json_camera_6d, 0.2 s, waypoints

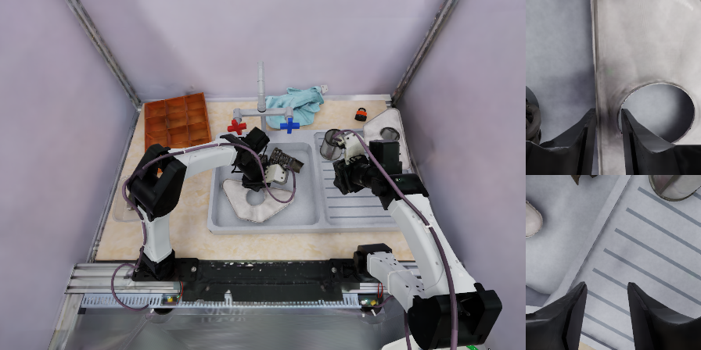R 240 12 777, -32 -18 93, 87 -45 22, 41. L -15 40 915, 46 51 72, -23 86 -46, 23. Camera 855, -3 -49 -87
{"right": {"position": [0.240, 0.012, 0.777], "rotation": [-0.377, -0.876, -0.301, 0.868, -0.447, 0.217], "gripper": 0.041}, "left": {"position": [-0.015, 0.040, 0.915], "rotation": [0.858, -0.041, -0.513, -0.234, 0.856, -0.460], "gripper": 0.023}}

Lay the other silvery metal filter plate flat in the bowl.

{"right": {"position": [0.241, 0.012, 0.777], "rotation": [-0.376, -0.877, -0.299, 0.868, -0.447, 0.218], "gripper": 0.041}, "left": {"position": [-0.016, 0.047, 0.922], "rotation": [0.856, -0.049, -0.514, -0.242, 0.841, -0.483], "gripper": 0.002}}
